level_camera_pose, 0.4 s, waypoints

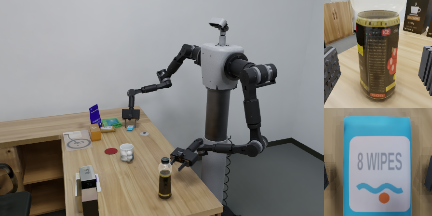R -261 958 2184, -4 91 -42, -99 1 12, 73. L 71 851 1384, -56 14 -82, -82 -1 57, 59. Camera 983, 0 34 94, 100 0 0
R435740796496591458401501512073 L518713596444514418418499557059

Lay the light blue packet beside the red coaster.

R435741796496591458401501512071 L518713596444514418418499557058
